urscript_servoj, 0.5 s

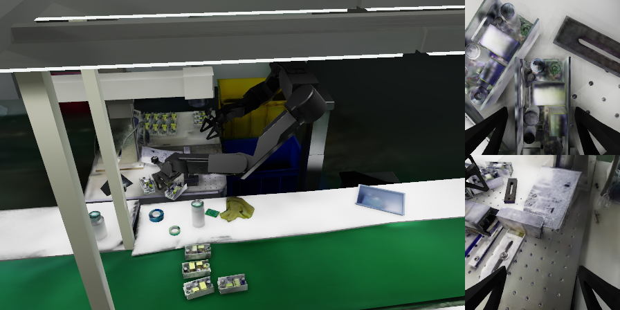R joints -10 43 41 -116 -37 -27 39, 406 -187 102, 76 28 -58, 35 -94 1, 80. L joints 50 -11 -45 44 37 -19 -58, 612 101 18, 32 -25 -91, -63 -78 0, 77. Camera 455 1631 1210, -9 -82 -56, -99 10 0
servoj([-0.1772, 0.7474, 0.7209, -2.0315, -0.6399, -0.4704, 0.6720]) # right
rq_move(52) # right
servoj([0.8698, -0.1944, -0.7811, 0.7660, 0.6373, -0.3265, -1.0064]) # left
rq_move(59) # left

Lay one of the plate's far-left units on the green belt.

rq_move(50) # right
servoj([0.8699, -0.1937, -0.7810, 0.7664, 0.6360, -0.3188, -1.0064]) # left
rq_move(198) # left
